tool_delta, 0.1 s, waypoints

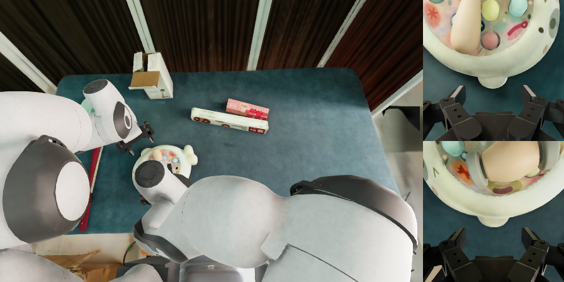R -183 823 132, -10 99 -2, 97 10 20, 78. L -292 823 341, 11 98 -14, -79 0 -61, 78. Camera 871, -2 92 40, 100 2 0

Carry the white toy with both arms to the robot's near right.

R504498517500501501494 L500499516501500500494
